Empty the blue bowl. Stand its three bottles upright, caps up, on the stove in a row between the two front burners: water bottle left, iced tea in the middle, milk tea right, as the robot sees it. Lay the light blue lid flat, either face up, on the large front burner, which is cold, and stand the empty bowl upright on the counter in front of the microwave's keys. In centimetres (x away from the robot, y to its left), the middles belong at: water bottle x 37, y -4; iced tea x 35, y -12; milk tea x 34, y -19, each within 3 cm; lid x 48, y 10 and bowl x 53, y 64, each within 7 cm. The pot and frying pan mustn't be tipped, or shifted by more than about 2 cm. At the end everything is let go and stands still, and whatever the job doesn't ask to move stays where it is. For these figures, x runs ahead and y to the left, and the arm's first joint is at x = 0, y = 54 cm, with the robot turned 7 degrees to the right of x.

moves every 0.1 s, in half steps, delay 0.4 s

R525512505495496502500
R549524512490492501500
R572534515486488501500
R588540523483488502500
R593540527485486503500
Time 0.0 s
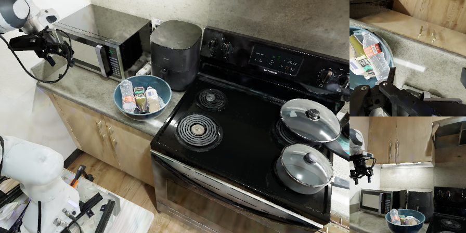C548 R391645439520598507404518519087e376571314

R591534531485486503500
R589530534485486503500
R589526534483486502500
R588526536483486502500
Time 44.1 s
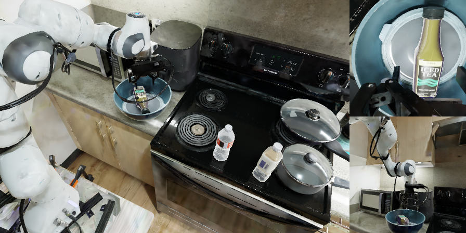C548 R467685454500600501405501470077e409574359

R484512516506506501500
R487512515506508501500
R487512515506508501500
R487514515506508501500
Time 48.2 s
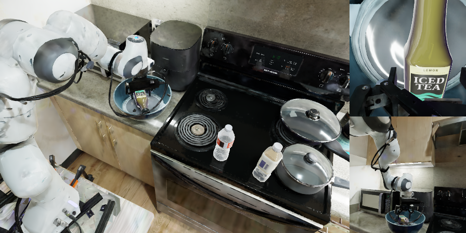C548 R460710461496600506404498473086e417581368

R501512498
R501508498500500496460
R501508498500500496460
R501506498500500496460
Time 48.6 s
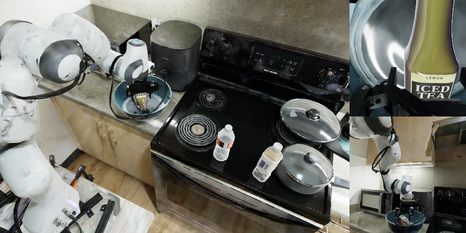C548 R460714461496600506404498473086e419582370

R501506498500500496460
R502506497500500496460
R500506496501500498460
R501506494500500500460
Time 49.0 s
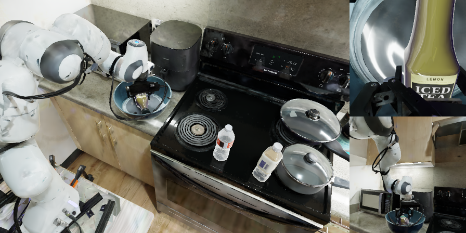C548 R460714461496600506404498473068e419582370

R499506493
R499506493
R499506493
R499506493
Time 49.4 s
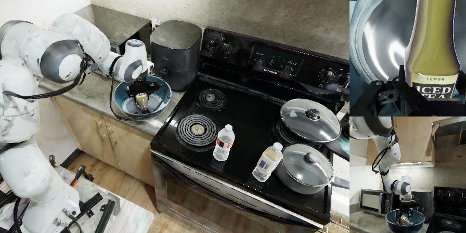C548 R460715462498600506404500472064e419582370

R499494493
R499482493
R499460493496500500490
R499436493492500498490
R503410490484500496490
R506384490476500493490
R512364495471500490490
R514354499467500488490
R517356498465500489490
R517360498463502488490
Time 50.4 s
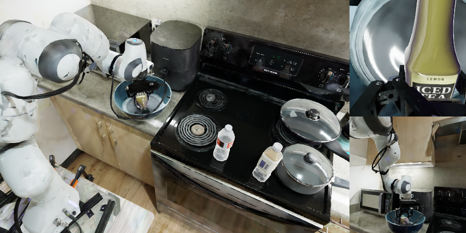C548 R460712460499600502404499472064e418582370

R520364497462502490490
R520368497460502489490
R516400504472502493490
R509432512483502497490
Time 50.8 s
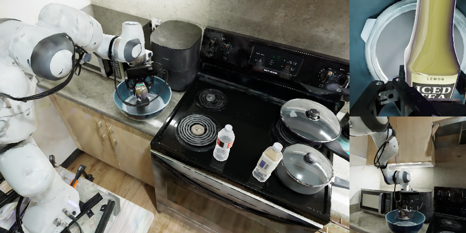C548 R462698458504599486404500472064e414580369

R506458515492502502490
R504468509495500502490
R502466508
R501466507
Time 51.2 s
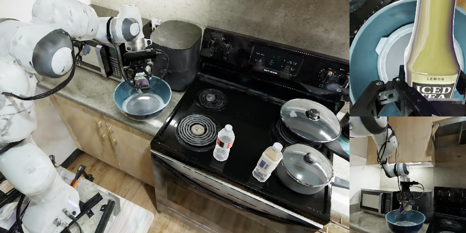C548 R464684456510595469404502472064e413581371

R499468506
R498478503
R497490501
R498500496
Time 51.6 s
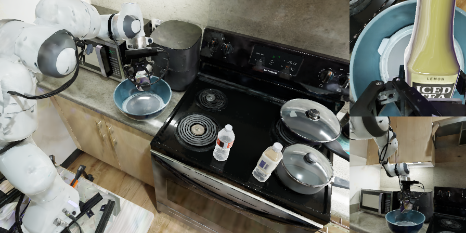C548 R465683456510594467404501473064e414582373

R498504496
R498504496
R498504496
R498504496
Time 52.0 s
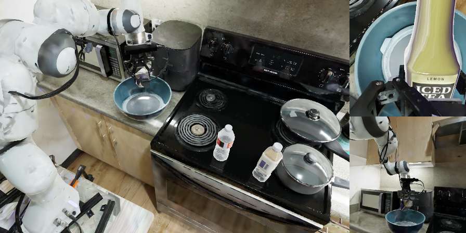C548 R465679458510594467404501473064e414582374

R498504496
R498502496
hold
hold
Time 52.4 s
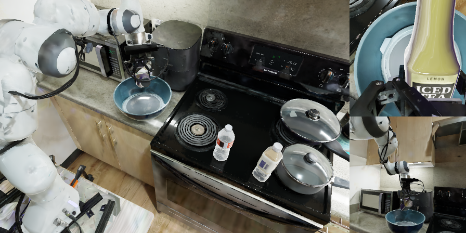C548 R465679457510594466404501472064e414582374

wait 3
R512494484505516507490
R525490468506532513490
R537484452508546518490
R544480442508554518490
R541478440506556517490
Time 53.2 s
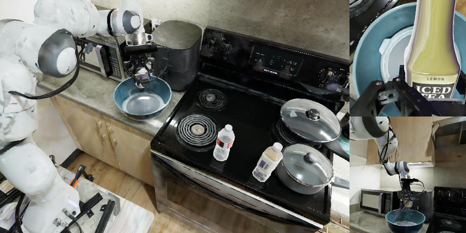C548 R465680457510594466404500473064e414582373

R534478444504558518490
R527480444504558518490
R526482446504558518490
R526482446504558518490
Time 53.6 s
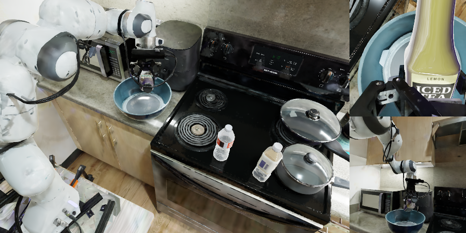C548 R471679450495595470401492491064e417582370

R525484443501558519490
R524486442501558519490
R522486441500558521490
R521488443500560521490
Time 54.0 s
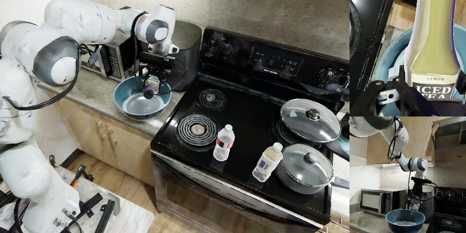C548 R477678442478595477403482517064e420581366

R521488443502560522490
R519490442502560522490
R519490442500558521490
R519490442499558522490
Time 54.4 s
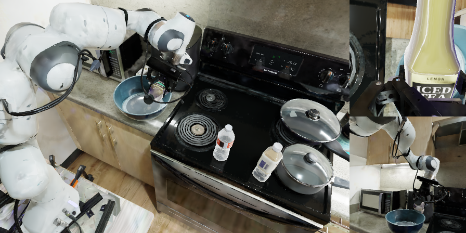C548 R483677433464592487413472542064e424581362

R518488444499558522490
R520488445501558523490
R520490445500560525490
R520490445500560525490
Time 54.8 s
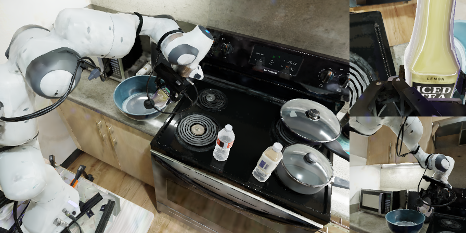C548 R489676424454589501431463562064e426581358

R519490446500558525490
R521490447499558527490
R520490449500558528490
R521490450500558528490
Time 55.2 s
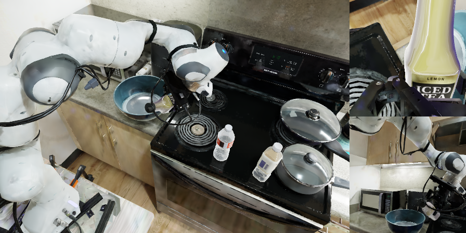C548 R494676415447583516454456577064e429580354

R524492449502558529490
R526494450501558531490
R526494450503558531490
R528496451503556531490
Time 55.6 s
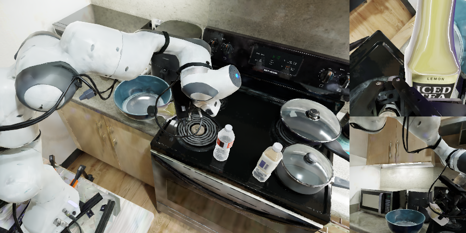C548 R499676406445577532481451585064e430580349

R531496453502556533490
R533498454504556534490
R535500455505556535490
R536502456505556535490
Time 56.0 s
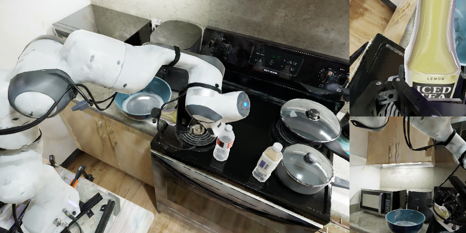C548 R505676398449570549510448585064e432580345

R537504454507554536490
R539504455507554536490
R541504456509554537490
R543504457510554535490
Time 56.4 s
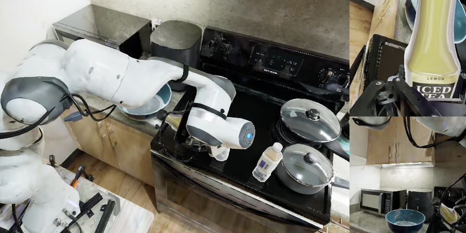C548 R510677389456563564538448577064e433581341

R545504457512554536490
R545506457512554536490
R548508456512554536490
R550510457512554536490
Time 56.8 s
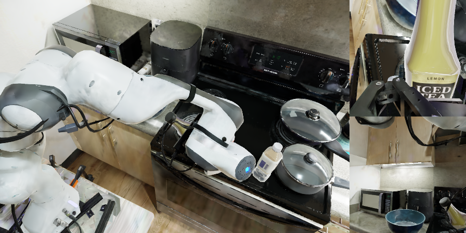C548 R517677382467555577562451562064e435582337

R554512457514554536490
R557514456514554536490
R559516457514554536490
R560518458516554537490
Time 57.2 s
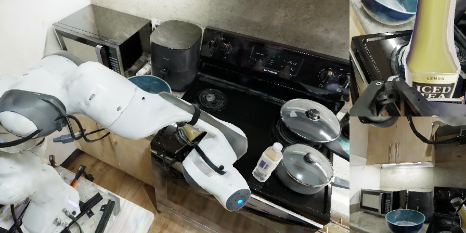C548 R523678374481546587581457540064e437583334

R560518458517554535490
R561518461519552536490
R563518462519552536490
R569520463521552535490
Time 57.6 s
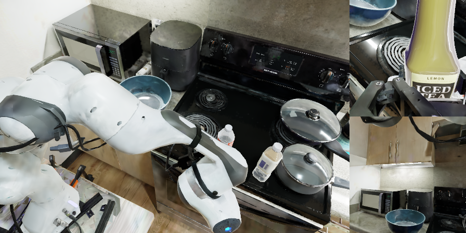C548 R531679367498537593593466515064e438584331

R574524464521552535490
R581528467522550533490
R587532471523546532490
R593536486519536527490
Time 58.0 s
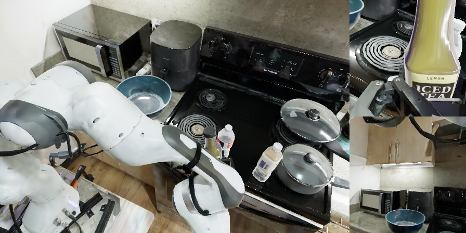C548 R540681361518530594597478489064e440585329

R598540501515524522490
R602540523509514517490
R598540537506508513490
R578534533505504512490
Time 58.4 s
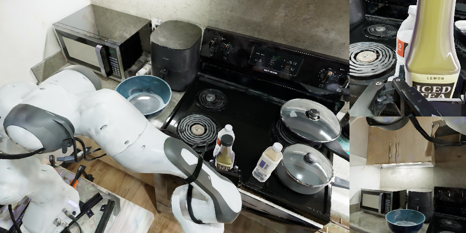C548 R551684356537524590593491465064e443588329

R563530538505504512490
R553528540503504511490
R547524538503504511490
R541522537503504511490
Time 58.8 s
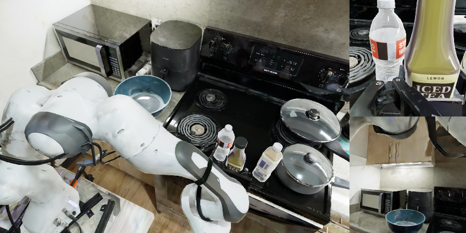C548 R562688359542522588591495458064e449593330

R534520529503504511490
R529524519504504509490
R523528508504504509490
R520532505504504509490
